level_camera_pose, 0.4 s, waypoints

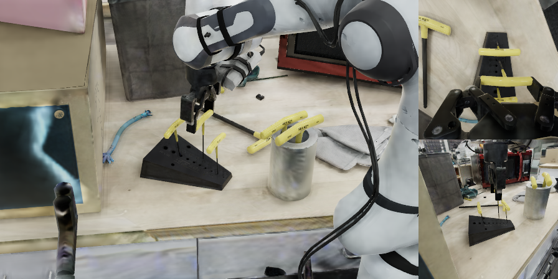R -21 842 1148, -6 100 -2, -46 -4 -89, 78. Camera 996, 0 61 79, 100 0 0
R495711537494600498454496411078

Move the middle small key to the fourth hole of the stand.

R487710540498600501453500412038
